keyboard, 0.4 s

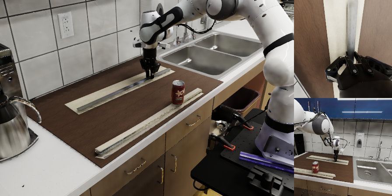R 15 665 1405, 2 100 -3, 72 -3 -69, 30. Camera 881, 0 50 87, 100 0 0

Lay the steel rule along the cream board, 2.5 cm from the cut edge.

> f1 x29
